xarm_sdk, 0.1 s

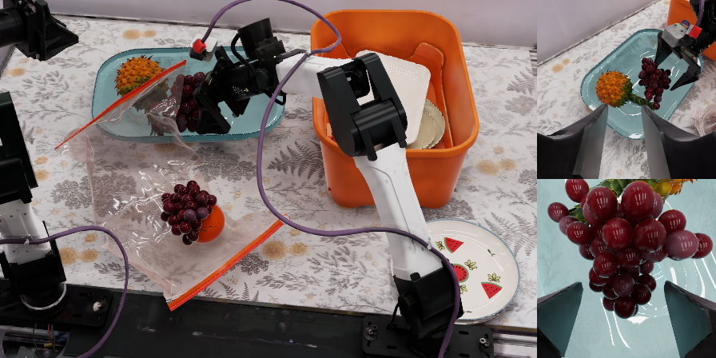R 424 115 65, 14 83 -54, 99 -17 -1, 87. L 358 324 290, 74 -65 -19, -66 -76 2, 34. Camera -694 -139 1145, 66 8 -74, 12 -99 0
right.set_servo_cartesian([424.3, 114.6, 65.4, -178.7, -57.4, 79.2])
right.set_gripper_position(844)
left.set_servo_cartesian([358.5, 324.4, 290.3, 173.4, -78.8, -34.5])
left.set_gripper_position(330)

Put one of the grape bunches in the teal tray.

right.set_servo_cartesian([429.3, 93.7, 103.9, -178.7, -57.0, 78.8])
right.set_gripper_position(850)
left.set_servo_cartesian([358.3, 324.2, 290.3, 173.3, -78.8, -34.5])
left.set_gripper_position(317)
